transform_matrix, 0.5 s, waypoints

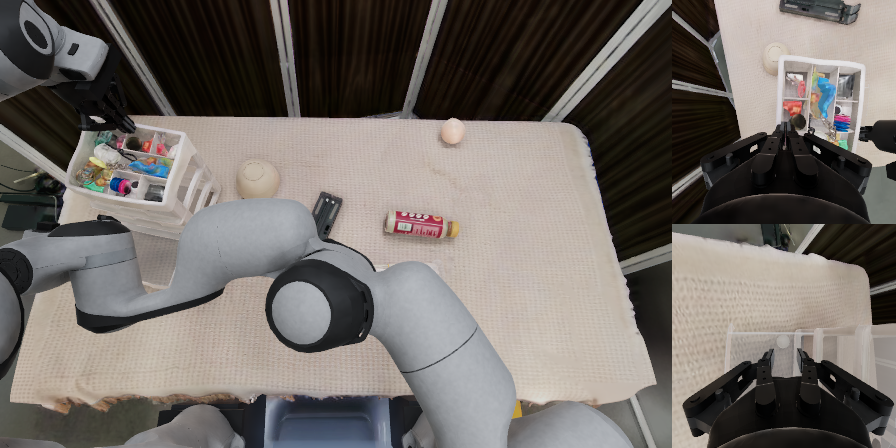R 415 469 56, 44 12 -89, 89 -19 41, 36. L 588 379 255, 1 -13 -99, -98 19 -3, 1. Camera 141 -28 843, 37 -1 -93, -2 -100 0
right matrix: 0.116 0.891 0.439 0.415 0.975 -0.187 0.122 0.469 0.191 0.414 -0.890 0.056; gripper: 0.036
left matrix: -0.189 -0.982 0.009 0.588 -0.973 0.186 -0.135 0.379 0.131 -0.034 -0.991 0.255; gripper: 0.001

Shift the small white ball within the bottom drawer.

right matrix: 0.109 0.891 0.441 0.423 0.972 -0.188 0.139 0.480 0.207 0.414 -0.887 0.037
left matrix: -0.199 -0.980 -0.022 0.580 -0.970 0.200 -0.141 0.377 0.143 -0.007 -0.990 0.227; gripper: 0.000
